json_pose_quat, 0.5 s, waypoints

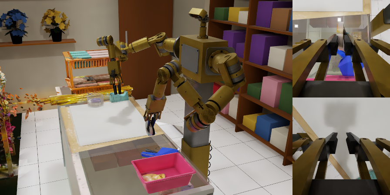R 436 -292 173, -4 28 -96, 75 -63 -21, 21. L 424 318 186, -1 -48 -88, -100 1 1, 12. Camera 945 1675 872, -33 -88 -34, -94 35 0
{"right": {"position": [0.436, -0.292, 0.173], "rotation": [0.136, -0.901, -0.411, -0.038], "gripper": 0.021}, "left": {"position": [0.424, 0.318, 0.186], "rotation": [0.181, 0.683, -0.687, 0.172], "gripper": 0.012}}

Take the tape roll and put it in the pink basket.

{"right": {"position": [0.405, -0.483, 0.132], "rotation": [0.075, -0.982, -0.155, 0.077], "gripper": 0.022}, "left": {"position": [0.394, 0.513, 0.194], "rotation": [0.096, 0.700, -0.702, 0.091], "gripper": 0.000}}
